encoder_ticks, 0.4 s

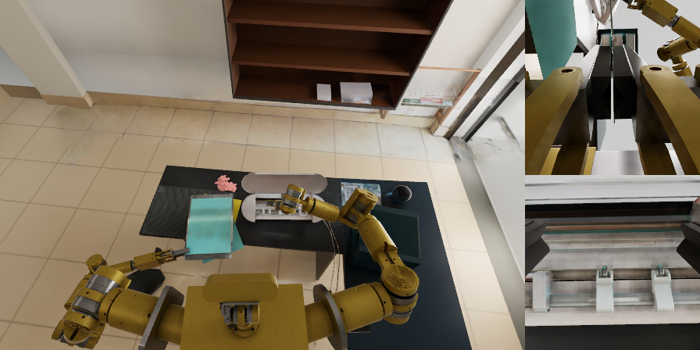R joints -26 77 29 -85 28 101 71, 543 -158 82, 54 -2 -84, -5 -100 -1, 89. L joints 100 60 -95 -72 -129 75 24, 294 304 80, 25 -97 0, 0 0 100, 2. Camera -137 -40 1335, 56 -1 -83, -2 -100 0
1747,2929,2375,1075,2369,3194,2859,89,3184,2727,970,1232,586,2903,2315,2

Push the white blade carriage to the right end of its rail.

1745,2930,2375,1092,2368,3182,2847,91,3164,2723,975,1248,589,2905,2310,0
